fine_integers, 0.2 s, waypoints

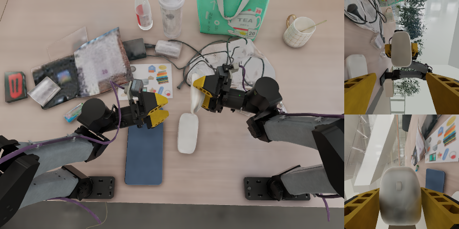R 270 -50 175, 26 96 -2, -4 -1 -100, 66. L 215 43 178, 26 -97 -1, 1 -1 100, 92. Camera -1 5 752, 32 2 -95, 1 -100 -2
27044,-5029,17501,-15734,2382,-1823,6559,21503,4282,17751,15688,2117,1951,9208

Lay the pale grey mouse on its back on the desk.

27132,-5067,17804,-15666,2286,-1915,5226,21503,4282,17759,15685,2114,1953,9264
